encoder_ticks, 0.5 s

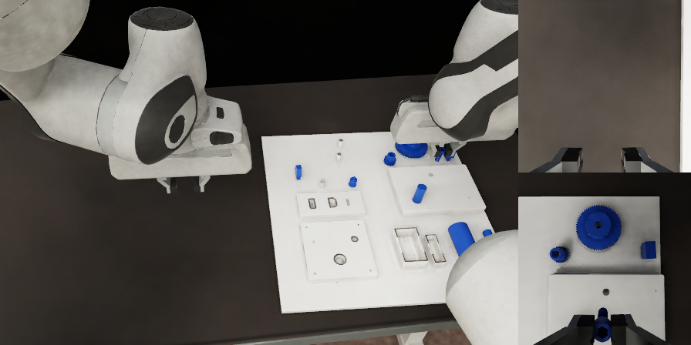R joints -67 23 46 -139 -36 153 57, 465 -389 94, 3 1 -100, -6 -100 -1, 12. L joints -9 7 -16 -147 3 153 21, 408 57 129, 0 0 -100, -6 -100 0, 27. Camera -98 27 708, 66 -11 -74, -14 -99 2
1287,2314,2567,465,1639,3788,2693,12,1942,2123,1870,378,2088,3788,2282,27

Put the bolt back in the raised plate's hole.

1377,2372,2469,502,1584,3804,2737,0,1942,2123,1870,378,2088,3788,2282,28
